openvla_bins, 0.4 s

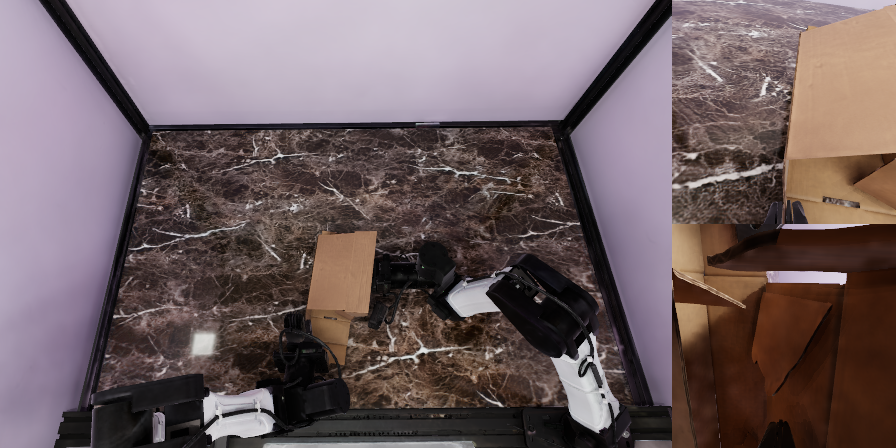R 25 113 868, -100 3 7, -8 -44 -90, 2. L -63 215 854, 6 -66 75, 99 -6 -13, 2. Camera 908, -1 -42 -91

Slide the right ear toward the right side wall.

127 129 129 126 129 128 5 128 128 128 128 128 128 1
